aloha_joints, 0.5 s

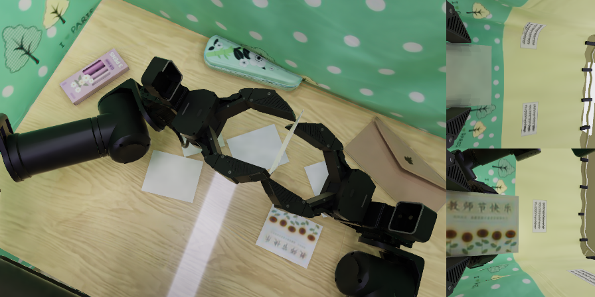R joints 9 -23 5 -96 -49 -15 84, 342 -94 220, 7 91 41, 100 -7 0, 88. L joints -27 29 -58 -88 55 -28 -53, 341 -99 262, -7 -91 42, -100 7 0, 88. Camera 184 -72 765, 23 9 -97, 38 -93 0
[-0.471, 0.505, -1.013, -1.544, 0.956, -0.487, -0.928, 0.81, 0.161, -0.409, 0.091, -1.670, -0.850, -0.258, 1.465, 0.82]

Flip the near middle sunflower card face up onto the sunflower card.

[-0.471, 0.508, -1.012, -1.546, 0.957, -0.487, -0.926, 0.95, 0.163, -0.409, 0.094, -1.671, -0.849, -0.255, 1.459, 0.73]
